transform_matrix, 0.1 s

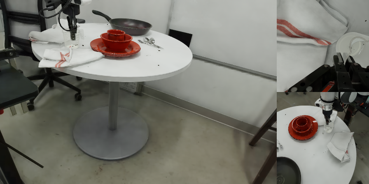R 519 20 61, 5 10 -99, 43 90 11, 7. Camera 10 -765 342, 69 49 -53, 63 -77 11
matrix: -0.903 0.427 0.051 0.519 0.430 0.897 0.099 0.020 -0.003 0.111 -0.994 0.061; gripper: 0.007

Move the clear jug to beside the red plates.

matrix: -0.903 0.427 0.051 0.518 0.430 0.897 0.099 0.020 -0.004 0.112 -0.994 0.062; gripper: 0.000
